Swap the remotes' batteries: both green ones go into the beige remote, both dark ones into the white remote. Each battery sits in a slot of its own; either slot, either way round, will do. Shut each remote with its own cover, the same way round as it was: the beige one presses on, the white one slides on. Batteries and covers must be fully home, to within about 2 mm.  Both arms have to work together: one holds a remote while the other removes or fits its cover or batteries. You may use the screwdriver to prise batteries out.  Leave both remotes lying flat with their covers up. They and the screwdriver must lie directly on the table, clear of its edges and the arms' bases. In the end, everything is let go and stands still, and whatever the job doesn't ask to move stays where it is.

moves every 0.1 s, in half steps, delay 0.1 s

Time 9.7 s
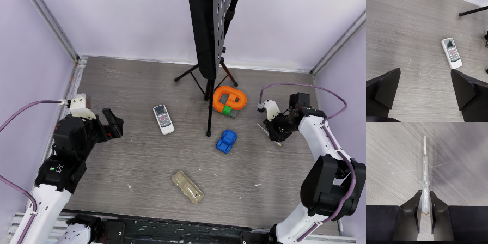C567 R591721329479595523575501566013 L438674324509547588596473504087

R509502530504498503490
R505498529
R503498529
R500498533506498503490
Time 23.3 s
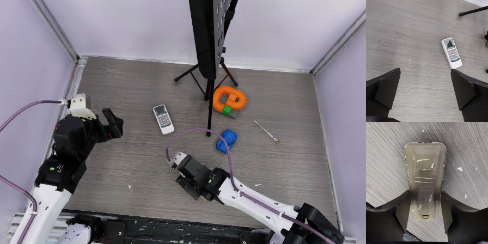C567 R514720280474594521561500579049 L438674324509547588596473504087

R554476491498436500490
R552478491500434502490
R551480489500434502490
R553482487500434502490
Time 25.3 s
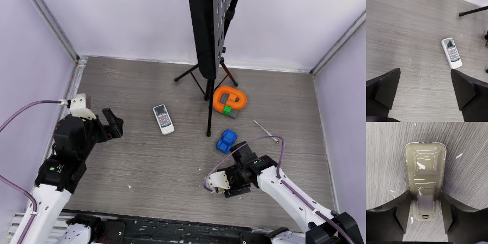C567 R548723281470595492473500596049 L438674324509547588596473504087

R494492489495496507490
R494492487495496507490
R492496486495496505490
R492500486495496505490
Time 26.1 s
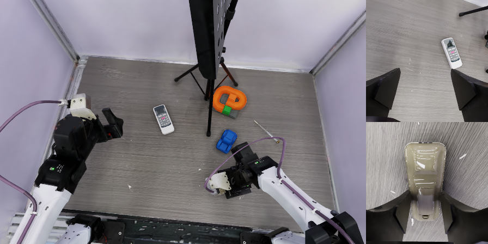C567 R548724281469595491472500596049 L438674324509547588596473504087

R495502491
R496500489
R496500489
R496500489495498503490
R496500489
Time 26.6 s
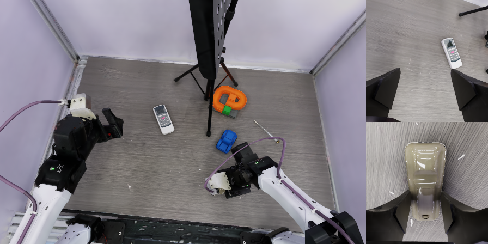C567 R548725281468594492472499596049 L438674324509547588596473504087

R497500491
R497500493
R499500494
R499500494
R501500496
R501500496
R501500496
R499500496
R499500496
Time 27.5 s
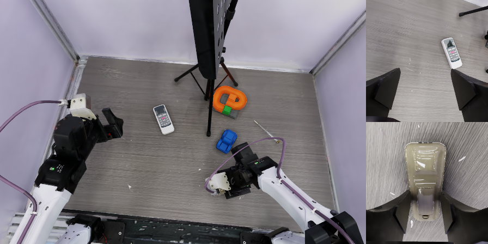C567 R548725281467594491471500596049 L438674324509547588596473504087

R499500496
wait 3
R500502498500500500530
R500502500500500500530
R500502500500500500528
R503500509
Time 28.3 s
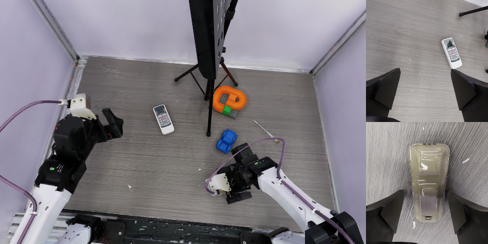C567 R548725279467594489471502596076 L438674324509547588596473504087

R500502512506500499500
R500502512506500499500
R500488512506500499500
R500476514506500499500
R500462512
R500450512
R483436529508500499500
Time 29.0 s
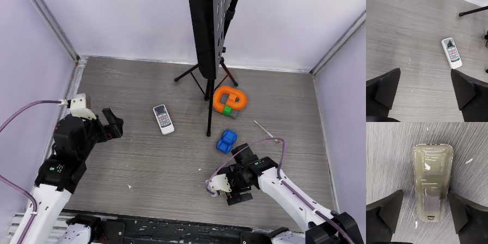C567 R548724278467593487471504596077 L438674324509547588596473504087

R464428544510498500500
R444432561512508502510
R435446566508520501510
R450466554504524501508
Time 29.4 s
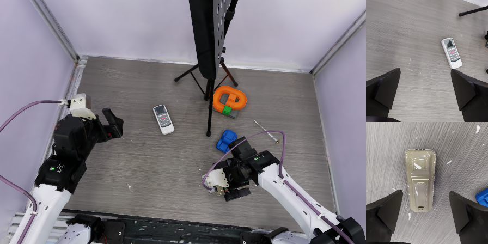C567 R542715283465593490470499595083 L438674324509547588596473504087

R447472558504536501500
R439472566507544505500
R448472564511538506500
R440472577515544507500
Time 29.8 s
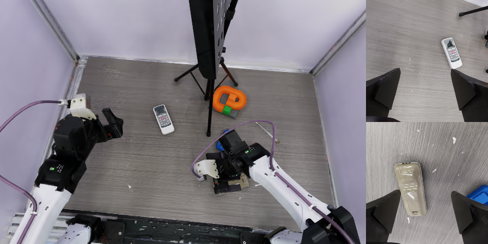C567 R535713287463593491483503599086 L438674324509547588596473504087

R434472584517548509500
R441474579517540507500
R435474590519544507500
R436472594519550505500
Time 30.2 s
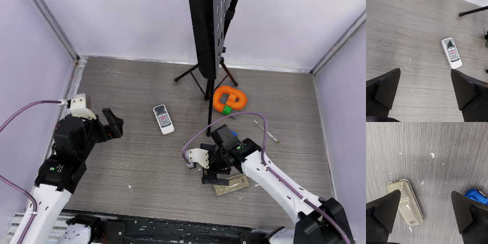C567 R528712293459591497500503600086 L438674324509547588596473504087

R446474588520544504500
R439472593521548506500
R436472596521552508500
R446472588521544506500
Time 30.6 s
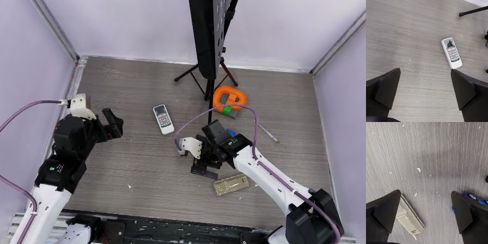C567 R521711299458591505518503598086 L438674324509547588596473504087

R436472596523548508500
R433470600523552508500
R443470591523544506500
R436470598525548508500
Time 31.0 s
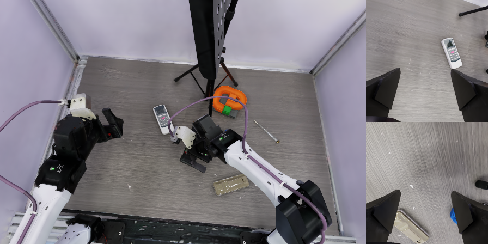C567 R513711307459590514536502593086 L438674324509547588596473504087

R435470600525552508500
R443468591525546508500
R436470598525550510500
R435470600525554510500
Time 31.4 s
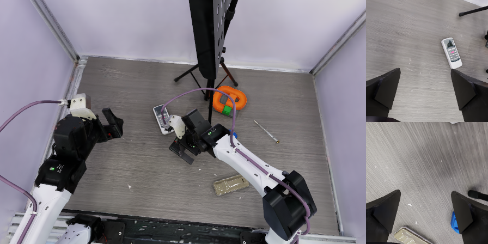C567 R506712314460589522551501586086 L438674324509547588596473504087

R443468593525546510500
R438468599525550510500
R438470599525554510500
R445466592525546510500
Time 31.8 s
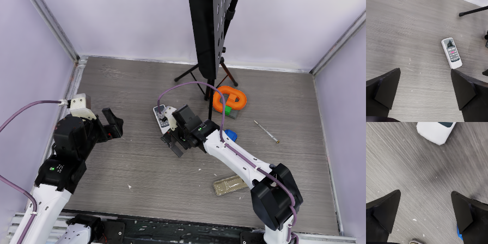C567 R498712321463588531566501575086 L438674324509547588596473504087

R443472591523550510500
R448476588521554510500
R450470587523548508500
R455474581523546508500
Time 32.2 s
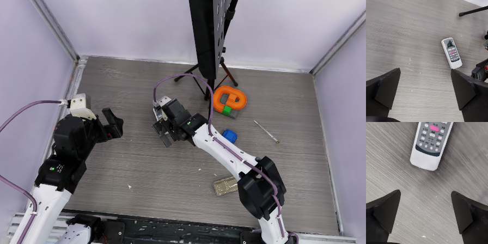C567 R490713331466585540578502562086 L438674324509547588596473504087

R465478569519544505500
R467476571519542505500
R469476570519540505500
R481478562518532503500
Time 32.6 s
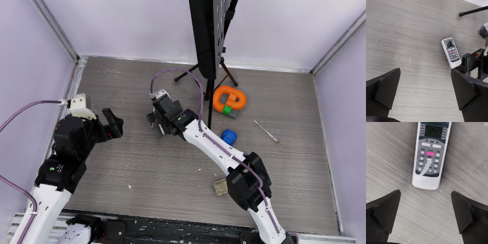C567 R484714337471584546587503550086 L438674324509547588596473504087

R486478554518526501500
R491476551518520499500
R491474549518516499500
R491476549518514499500
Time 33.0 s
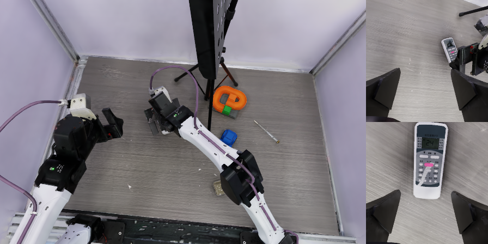C567 R482715341474584548590503544086 L438674324509547588596473504087

R493476550518514499500
R495476550518514499500
R498474544518514499500
R501472541518514501500
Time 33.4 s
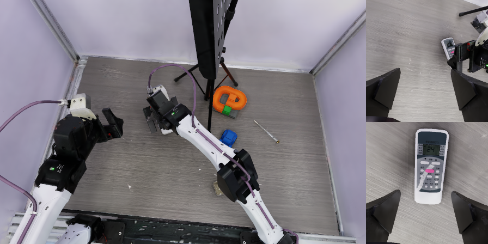C567 R480716343474584548590503543087 L438674324509547588596473504087

R502470537518514501500
R501468539520512502500
R501468539520512502500
R501468539520512502500
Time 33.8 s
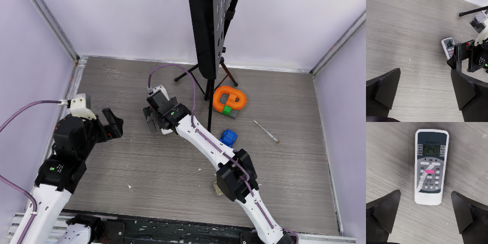C567 R481716343474584548590503543087 L438674324509547588596473504087

R500468536520512502500
R496470532518510501500
R497474526514506502500
R499484518508504501500
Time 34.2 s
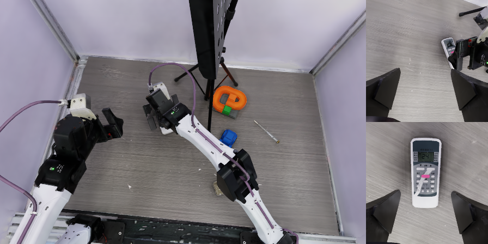C567 R481714346477581554592500539087 L438674324509547588596473504087

R501496506
hold
R501508496
R501510494
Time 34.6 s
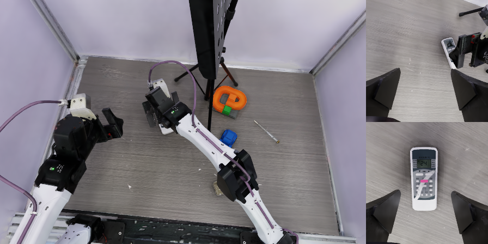C567 R480711348477579557593500538087 L438674324509547588596473504087

R501510496
R501510494
R501508496
R501508496
R501508496
R501504496
R501500496
R501498496
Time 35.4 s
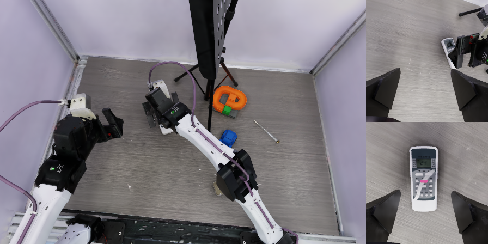C567 R481713348477579556593499538087 L438674324509547588596473504087

R501498496
R499498496
hold
hold
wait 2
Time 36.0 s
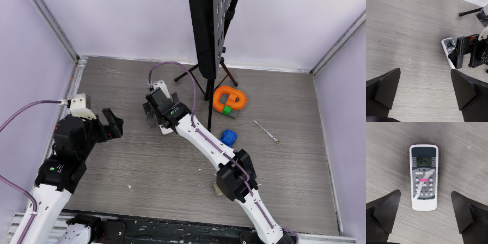C567 R481713347477580556592500538087 L438674324509547588596473504087

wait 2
R495512495
R492526490
R492528490
R492534490
R489524494
R488522498506498503500
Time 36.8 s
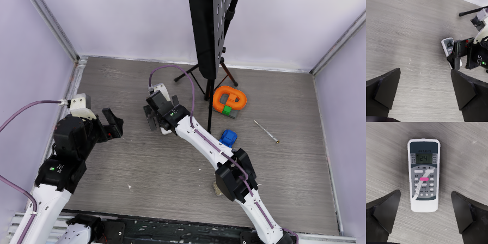C567 R481717346478581554592499538087 L438674324509547588596473504087

R490520498
R490512500506498503500
R490506500506500503500
R490510500506498503500
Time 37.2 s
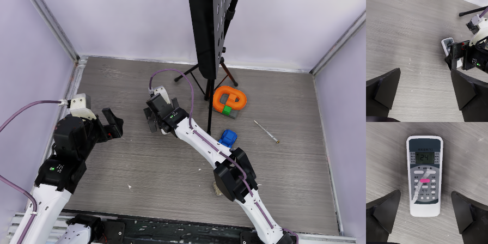C567 R481721346478581554592499538087 L438674324509547588596473504087

R492514499
R494514497
R492508497
R492502499
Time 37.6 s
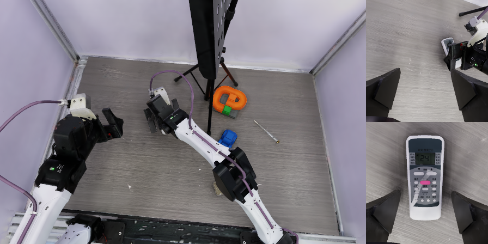C567 R481723346478581555592500538087 L438674324509547588596473504087

R492500499
R492500497
R494500497
R495500495
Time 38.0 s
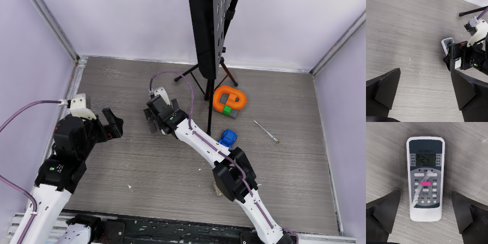C567 R480723346477580555592500539087 L438674324509547588596473504087

R496496497502500500460
R498494498502500500460
R503496496500500500460
R503496496500500500460
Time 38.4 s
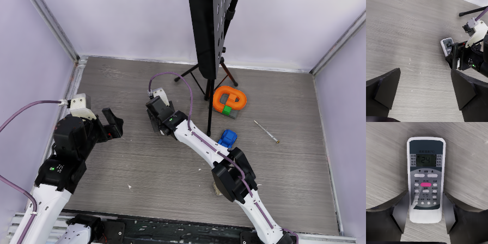C567 R479724346476579556592500539054 L438674324509547588596473504087

R503496496498500500460
R503496496498500500460
R503496496
R503496496
R503496496
R502496498
R502496498
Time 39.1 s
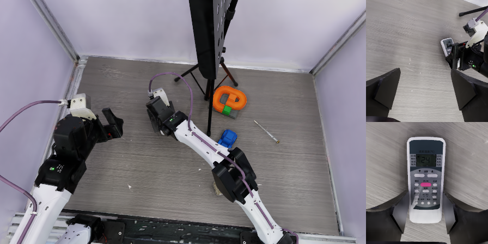C567 R479724346476579556592500539054 L438674324509547588596473504087

R502496500
R502496500
hold
hold
hold
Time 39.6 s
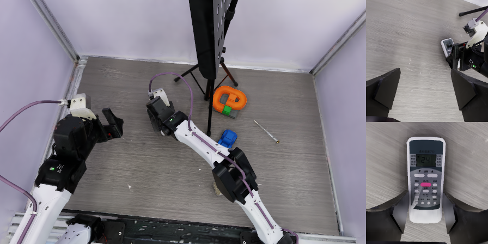C567 R480724346477580556592500539054 L438674324509547588596473504087

hold
R500496502
hold
R514476500
R529454497502502500490
R543432485504500499490
